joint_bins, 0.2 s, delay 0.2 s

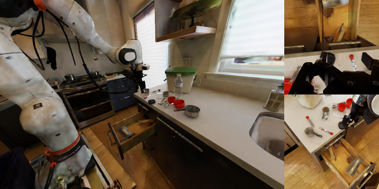R joints -1 -10 -2 -136 6 132 10, 500 -18 124, 8 8 -99, 31 95 10, 81. Camera 48 -487 379, 65 64 -40, 67 -73 -9

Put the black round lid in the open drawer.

126 140 127 138 125 127 141 235
